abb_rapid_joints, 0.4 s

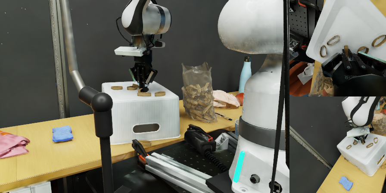R joints -13 13 13 -128 -6 142 74, 545 -6 167, 0 0 -100, 94 33 0, 18. Camera -262 457 372, 84 -49 -25, -50 -86 0
MoveAbsJ [-13.1,12.8,12.5,-128.2,-5.9,141.6,74.4], vmax, fine, tool0;
g_MoveTo 17.6;

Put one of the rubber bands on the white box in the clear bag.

MoveAbsJ [-13.2,12.6,12.7,-127.9,-5.2,140.9,73.4], vmax, fine, tool0;
g_MoveTo 0.1;
